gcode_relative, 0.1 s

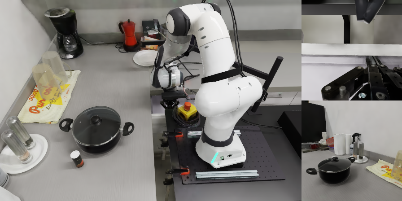R 139 -369 -58, -1 35 -94, 100 0 -1, 0. Camera 299 528 929, -3 -72 -70, -100 4 0

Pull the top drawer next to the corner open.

G91 G1 X0.2 Y-0.5 Z-0.2 A0.0 B0.0 C0.0 S0.4
